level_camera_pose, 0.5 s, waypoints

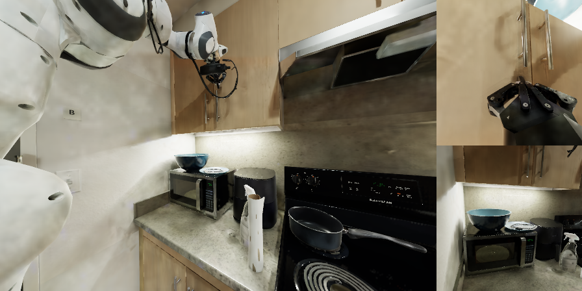R 6 -387 800, 18 45 87, -98 -1 20, 0. Camera 483, 0 0 100, 100 2 0
R502403450518545587402499520000

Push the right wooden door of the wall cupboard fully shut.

R502403451519546587402500521000
